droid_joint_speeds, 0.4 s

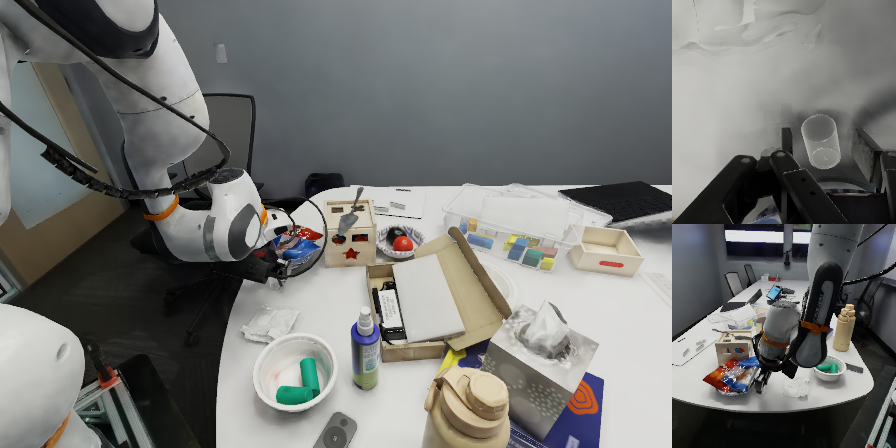R joints 35 29 -5 -141 -9 184 13, 448 265 23, 22 10 -97, -42 91 0, 49. Camera 134 -337 602, 57 63 -54, 72 -69 -5

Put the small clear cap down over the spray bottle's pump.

[0.01, 0.00, 0.00, 0.00, 0.04, 0.00, -0.03, 0.45]
